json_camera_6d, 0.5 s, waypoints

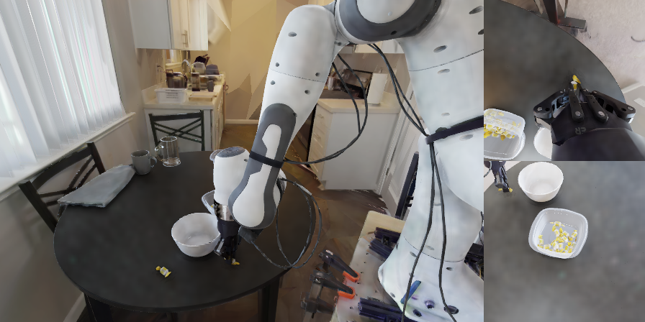R -34 290 703, -2 91 41, -49 34 -80, 14. Camera 594, 2 -91 -42
{"arm": {"position": [-0.034, 0.290, 0.703], "rotation": [0.869, 0.218, -0.444, -0.494, 0.345, -0.798], "gripper": 0.014}}

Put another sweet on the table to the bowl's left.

{"arm": {"position": [-0.037, 0.308, 0.713], "rotation": [0.855, 0.232, -0.464, -0.519, 0.345, -0.782], "gripper": 0.030}}
